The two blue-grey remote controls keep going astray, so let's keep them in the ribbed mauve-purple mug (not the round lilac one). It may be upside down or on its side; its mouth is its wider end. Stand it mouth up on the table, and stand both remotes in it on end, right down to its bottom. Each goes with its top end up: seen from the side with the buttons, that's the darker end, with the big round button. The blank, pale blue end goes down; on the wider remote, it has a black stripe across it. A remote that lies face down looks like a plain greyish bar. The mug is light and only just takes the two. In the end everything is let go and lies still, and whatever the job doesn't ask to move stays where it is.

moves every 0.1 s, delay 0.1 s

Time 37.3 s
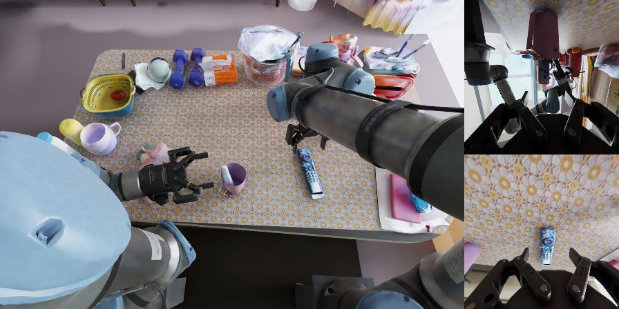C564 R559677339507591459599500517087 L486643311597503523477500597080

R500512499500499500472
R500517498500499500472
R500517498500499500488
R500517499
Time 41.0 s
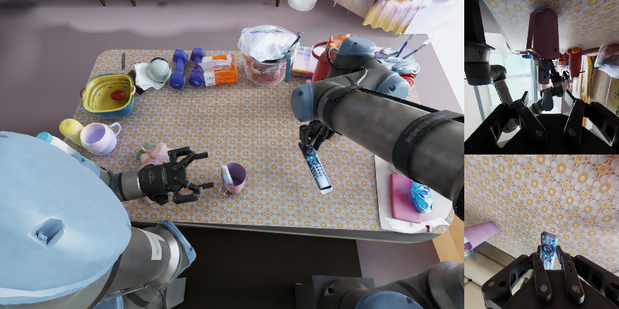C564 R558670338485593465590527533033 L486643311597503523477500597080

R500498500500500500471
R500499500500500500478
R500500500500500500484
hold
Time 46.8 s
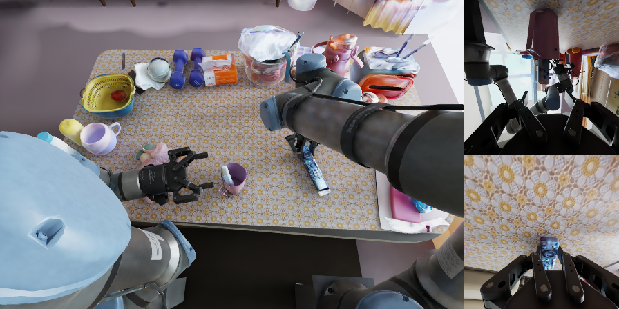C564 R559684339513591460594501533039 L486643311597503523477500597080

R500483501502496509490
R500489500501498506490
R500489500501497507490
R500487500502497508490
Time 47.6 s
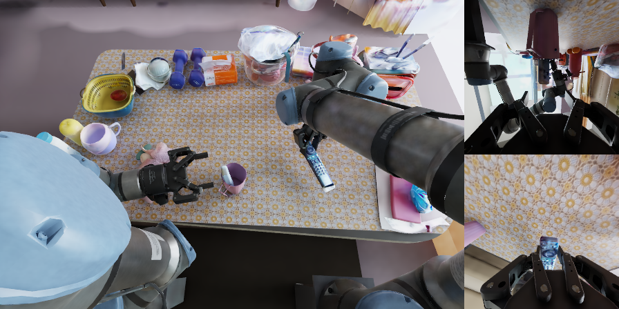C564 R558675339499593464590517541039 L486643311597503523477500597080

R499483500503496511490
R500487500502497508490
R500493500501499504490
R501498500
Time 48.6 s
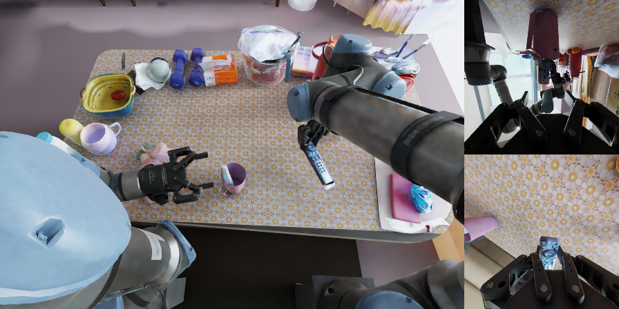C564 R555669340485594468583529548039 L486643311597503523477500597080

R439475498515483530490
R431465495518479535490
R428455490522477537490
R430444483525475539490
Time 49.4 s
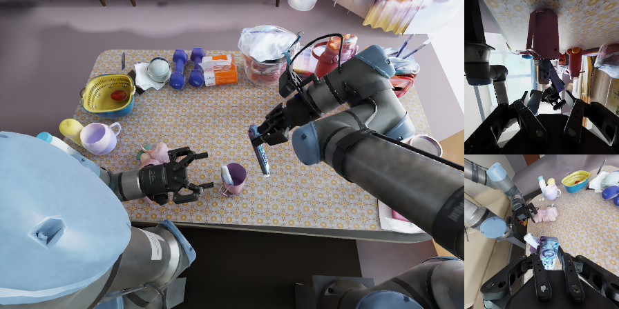C564 R510637329424563484507532594039 L486643311597503523477500597080

R476445462523482527490
R485458468518486521490
R492474479512491513490
R496488490505496506490
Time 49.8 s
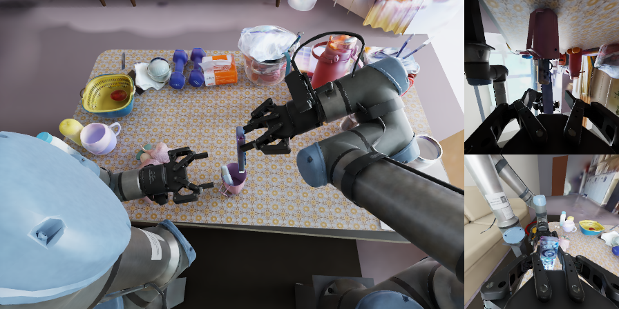C564 R502618317411540480480504598039 L486643311597503523477500597080

R499497497
hold
hold
hold
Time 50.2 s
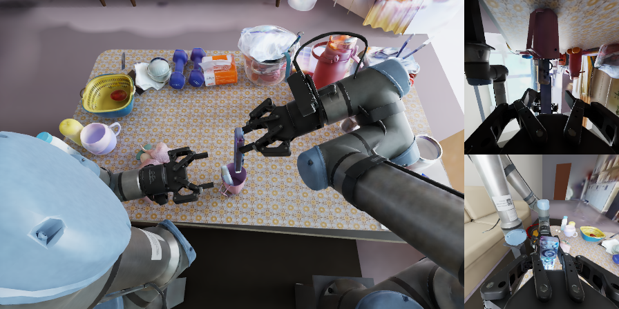C564 R501616315410538479478500597039 L486643311597503523477500597080

hold
R500506500
R500512500
R500517500
R500517500
R500514500
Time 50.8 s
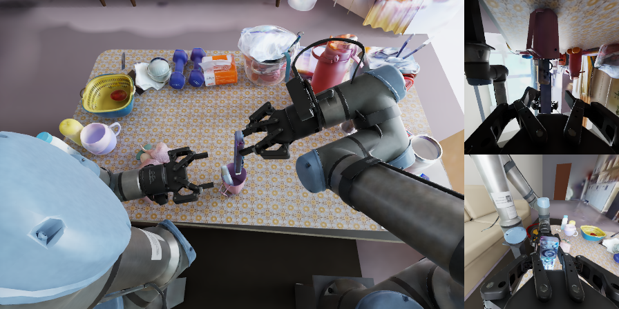C564 R501621315410538479477500597039 L486643311597503523477500597080

R500515500
R500516500
R500518501
R500517501500500501490
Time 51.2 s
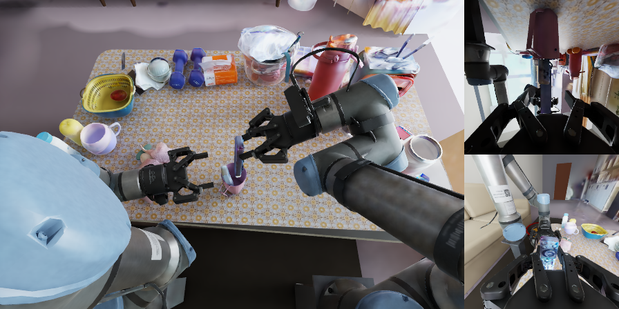C564 R501625315410538479477500597039 L486643311597503523477500597080

R501514500
R501515500
R502515500500500501490
R501518501
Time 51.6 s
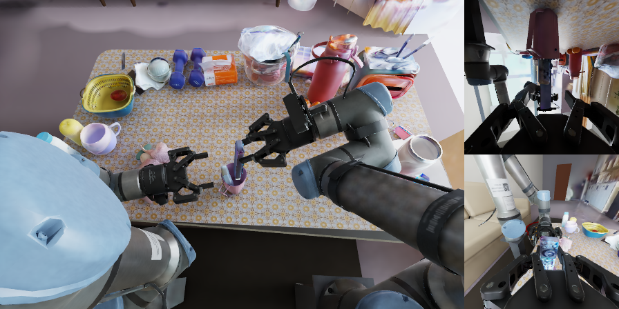C564 R501631315409537479477500597039 L486643311597503523477500597080

R502517501
R501514501499500501490
R502514501
R501515500
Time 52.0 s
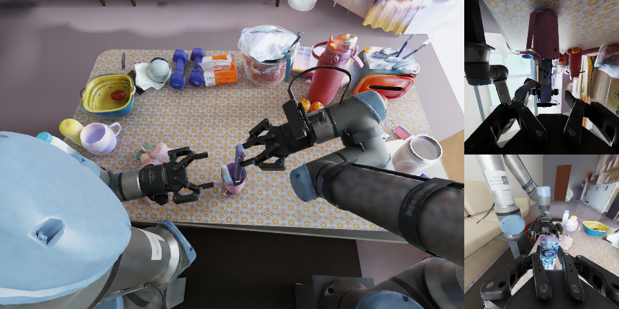C564 R502636315409536479477499597039 L486643311597503523477500597080

R501517500500500501490
R501515500
R501514501
R501509501
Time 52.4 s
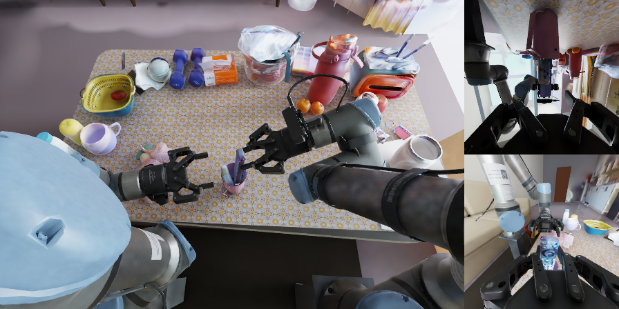C564 R502642315409534479477499597039 L486643311597503523477500597080

R501509500499500501490
R501508500
R501511500
R501509501
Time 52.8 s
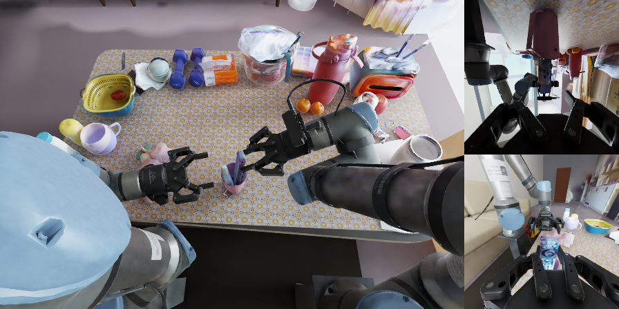C564 R502644315408533478477500597039 L486643311597503523477500597080

R501509501
R501507501
R501507500
R501506500500501501490
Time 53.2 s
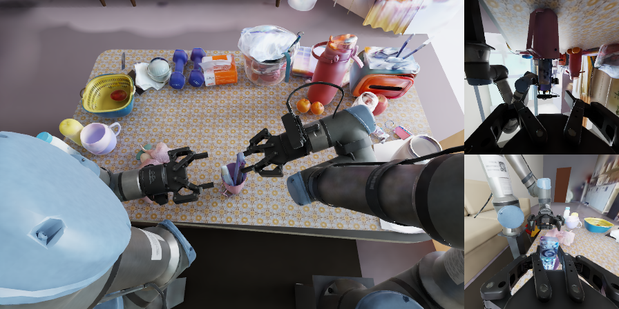C564 R502647315408533478477500597039 L486643311597503523477500597080

R501506500
R501505500
R501504500
R501504501
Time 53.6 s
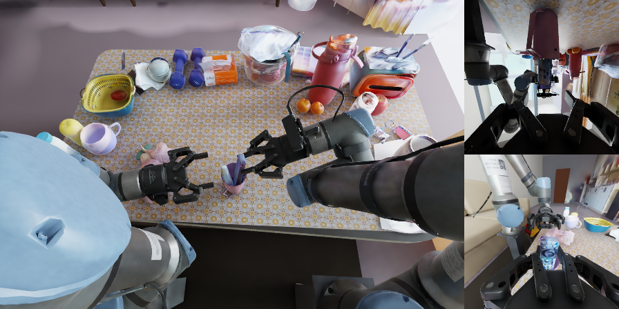C564 R503649315408533479478499597039 L486643311597503523477500597080

R501504501
R500504501
R500503500
R500504500
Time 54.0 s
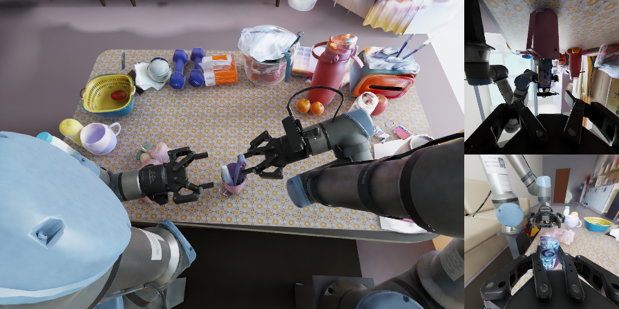C564 R503649315408533479478499597039 L486643311597503523477500597080

R500504500
R500503500
R500503500
R500503500
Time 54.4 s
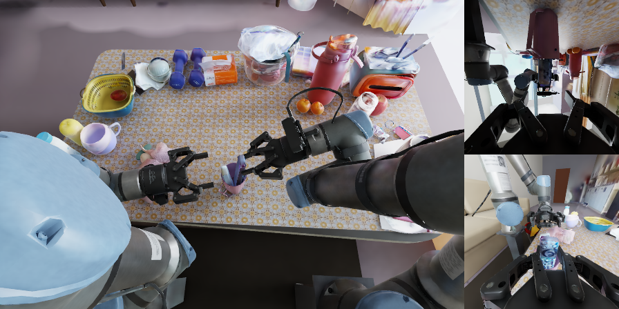C564 R503650315408533479478499597039 L486643311597503523477500597080

R500504500
R500503500
R500504500
R500503500
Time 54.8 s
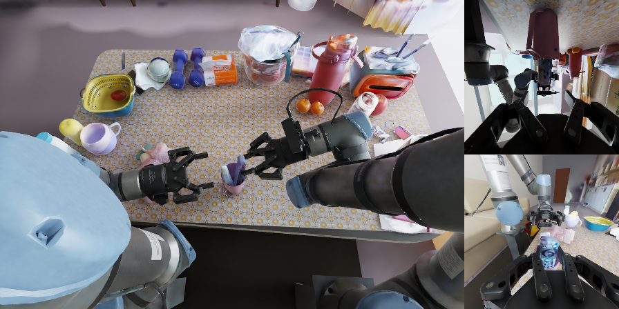C564 R503651315408532479478499597039 L486643311597503523477500597080

R500503500499500500540
R500502500499500500540
R500501500499500500540
R500501500500500500533
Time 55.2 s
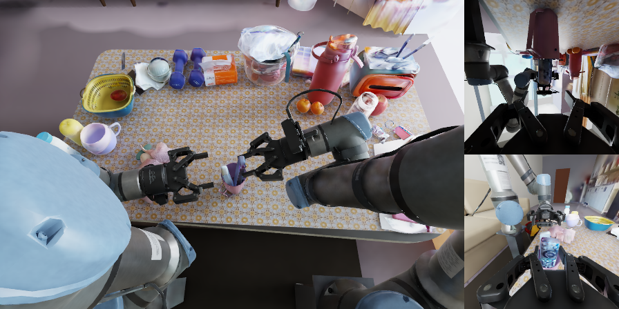C564 R503652315408532479478500597058 L486643311597503523477500597080

R500501501500500500522
R500500501500500500510
hold
hold
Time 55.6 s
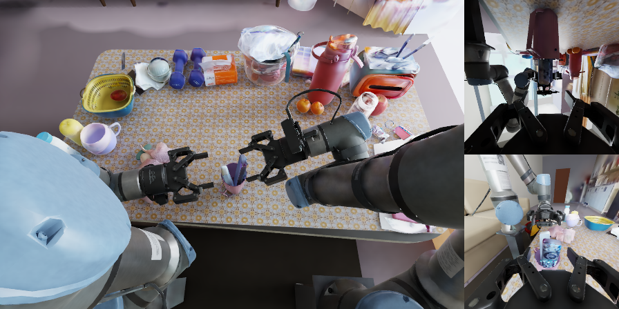C564 R503652315408532479478500597080 L486643311597503523477500597080

hold
hold
R502498501
R506492502
R512484504
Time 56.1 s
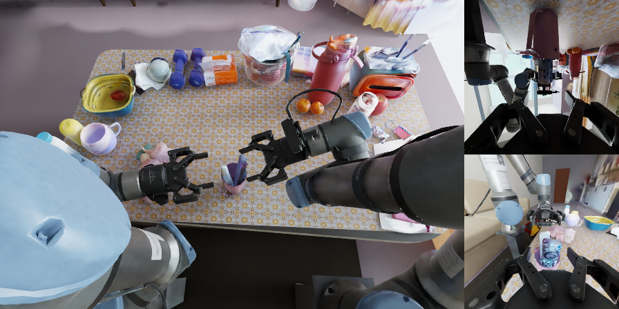C564 R503652316408532479478500597080 L486643311597503523477500597080

R516478505
R517476504
R515478502
R511484500
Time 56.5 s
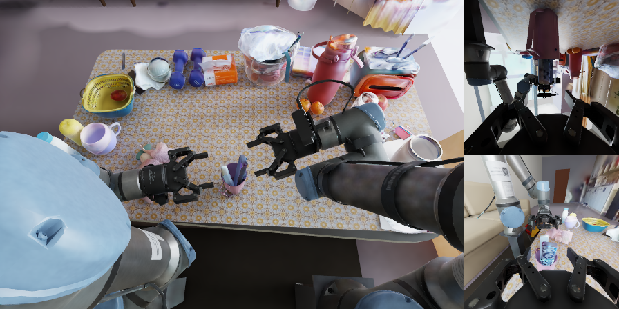C564 R508644317408532479478500597080 L486643311597503523477500597080

R506493500
R502498500
hold
hold
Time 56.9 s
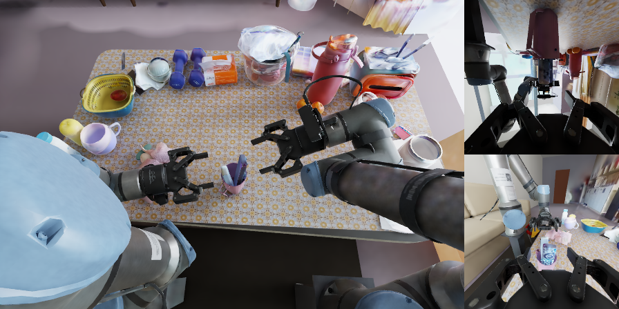C564 R511641317408532479478500597080 L486643311597503523477500597080

hold
hold
hold
hold
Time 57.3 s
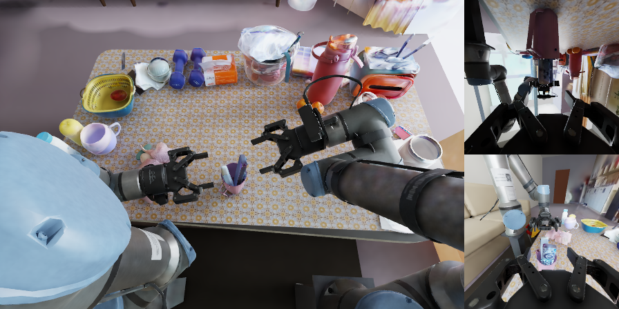C564 R511641317408532479478500597080 L486643311597503523477500597080

hold
hold
hold
hold
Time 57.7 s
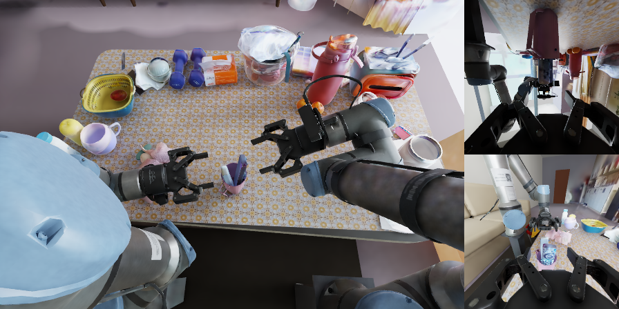C564 R511641317408532479478500597080 L486643311597503523477500597080

hold
hold
hold
hold
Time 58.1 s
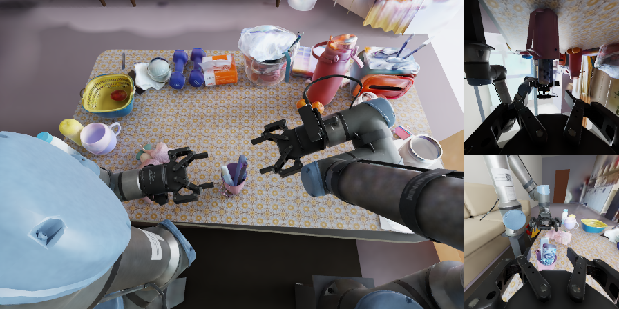C564 R511641317408532479478500597080 L486643311597503523477500597080

done
